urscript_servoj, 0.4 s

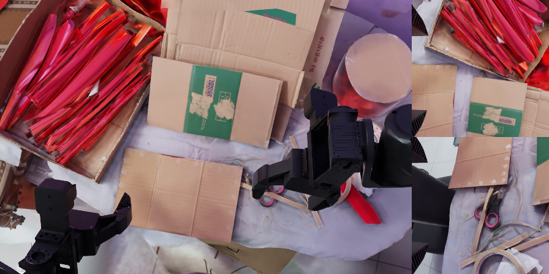R joints -56 -44 86 -96 -161 41 -64, 267 -92 130, -35 27 -90, -5 -96 -26, 94. L joints 53 29 4 -143 42 37 20, 249 223 129, 66 -15 -74, -5 -99 16, 90. Camera 152 27 1177, 20 2 -98, 12 -99 0
servoj([-0.9837, -0.7756, 1.4973, -1.6780, -2.8086, 0.7207, -1.1221]) # right
rq_move(0) # right
servoj([0.9234, 0.5009, 0.0747, -2.4935, 0.7297, 0.6438, 0.3570]) # left
rq_move(11) # left

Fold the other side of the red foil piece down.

servoj([-0.9833, -0.7749, 1.4964, -1.6765, -2.8086, 0.7217, -1.1247]) # right
servoj([0.9871, 0.5003, 0.1048, -2.5097, 0.7115, 0.5704, 0.3157]) # left
rq_move(1) # left
